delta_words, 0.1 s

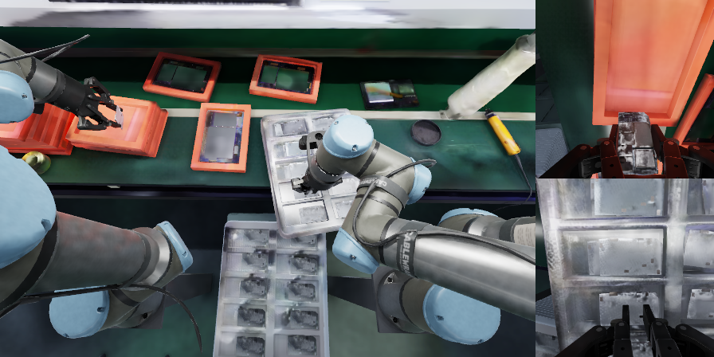R 119 693 216, -6 100 1, 99 6 16, 20. L -425 611 404, 31 94 14, 0 -15 99, 43. Camera 751, 0 94 34, 100 0 0

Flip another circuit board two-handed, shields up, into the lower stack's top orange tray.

R left 3 up 2 tipaway 0 close 1 L right 0 tipaway 0 close 11
